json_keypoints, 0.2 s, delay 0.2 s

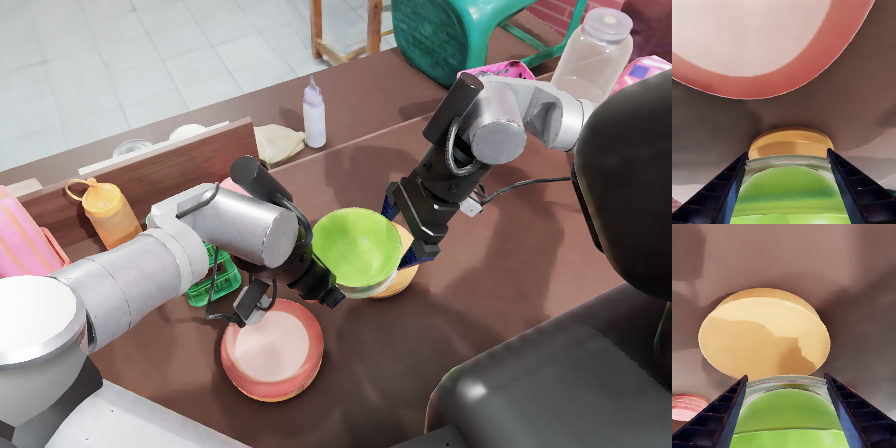R 393 -41 74, 5 36 -93, -99 15 0, 78. L 389 85 74, 8 -36 -93, 98 22 0, 78. Camera 25 242 783, 52 -26 -81, -44 -90 0
{"right": {"points": [386.6, -84.4, 185.6, 441.5, -48.6, 73.7, 344.6, -34.1, 73.7]}, "left": {"points": [379.6, 128.5, 185.3, 436.6, 96.1, 73.5, 340.9, 74.9, 73.8]}}

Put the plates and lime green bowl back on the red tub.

{"right": {"points": [376.7, -54.0, 187.2, 430.6, -16.0, 75.7, 334.0, -3.4, 75.8]}, "left": {"points": [368.1, 148.7, 186.4, 425.1, 115.9, 74.9, 330.1, 93.9, 75.4]}}
